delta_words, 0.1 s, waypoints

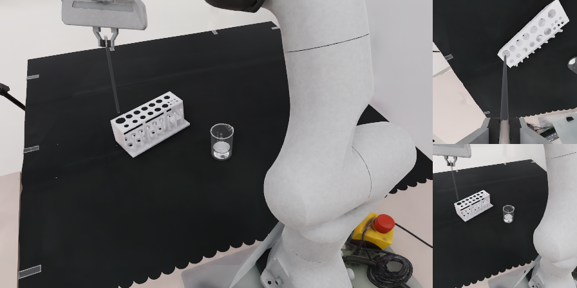R -270 399 759, -5 89 -45, 100 6 1, 7. Camera 742, 1 71 71, 100 -2 0

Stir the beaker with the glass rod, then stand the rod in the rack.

R left 2 down 44 away 1 tipaway 0 close 7
